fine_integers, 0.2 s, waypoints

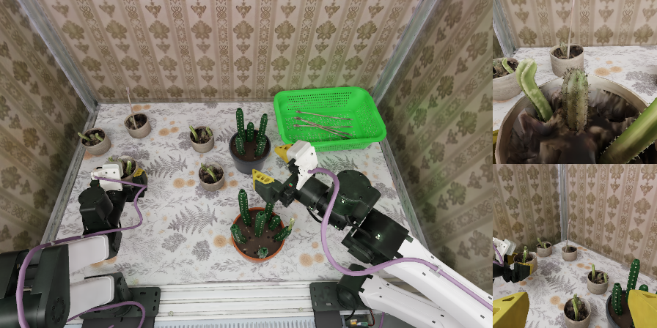R 220 -76 352, 70 72 -6, 72 -70 1, 69. L 336 329 126, 97 4 -23, 3 -100 -1, 83. Camera -91 -12 840, 54 -3 -84, -3 -100 2
22028,-7564,35198,-18129,-7752,-17082,6901,33637,32880,12645,-24442,-346,-19298,8304

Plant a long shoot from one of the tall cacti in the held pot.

22130,-7897,35682,-18086,-7521,-17275,7044,34713,36992,12492,-22746,-2815,-19143,7210
